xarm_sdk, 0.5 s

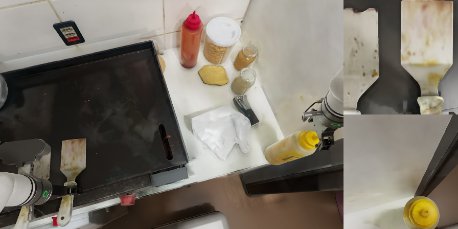R 285 -354 345, -7 -33 -94, -97 23 0, 62. L 330 323 213, 0 0 -100, -15 -99 0, 52. Camera 233 45 893, 34 -10 -94, -27 -96 0
right.set_servo_cartesian([285.0, -353.7, 344.6, -179.7, -19.8, -103.2])
right.set_gripper_position(850)
left.set_servo_cartesian([329.8, 322.8, 212.7, -180.0, 0.2, -8.8])
left.set_gripper_position(709)

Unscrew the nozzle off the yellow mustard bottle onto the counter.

right.set_servo_cartesian([282.9, -365.1, 326.3, -179.9, -18.7, -103.5])
left.set_servo_cartesian([329.6, 294.0, 270.9, -182.9, -3.7, -13.2])
left.set_gripper_position(847)
